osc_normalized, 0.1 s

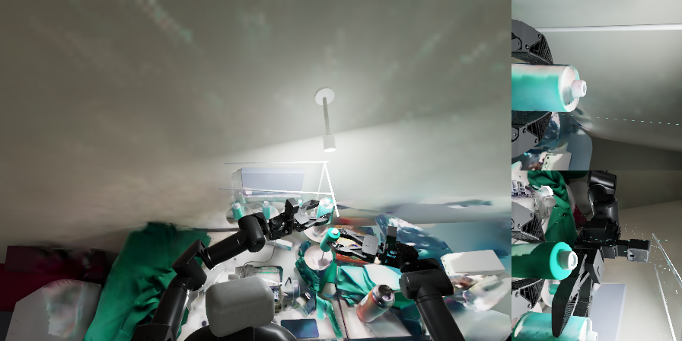R 392 -336 448, 45 87 -21, 88 -47 -6, 42. L 527 -345 450, 42 -90 -10, -90 -43 6, 55. Camera -69 -56 1338, 68 0 -73, -2 -100 -2

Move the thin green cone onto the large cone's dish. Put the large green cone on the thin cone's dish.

[0.006, 0.005, -0.041, 0.000, 0.000, 0.000, 1.00, 0.000, -0.003, -0.042, 0.000, 0.000, 0.000, 0.69]
